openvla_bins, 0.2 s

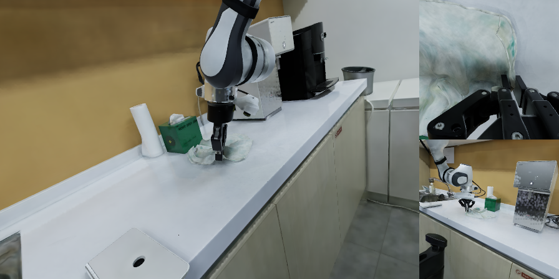R 30 49 626, 0 92 38, -22 37 -90, 9. Camera 281, -26 -91 -32

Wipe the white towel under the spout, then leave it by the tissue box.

129 128 128 128 128 128 0
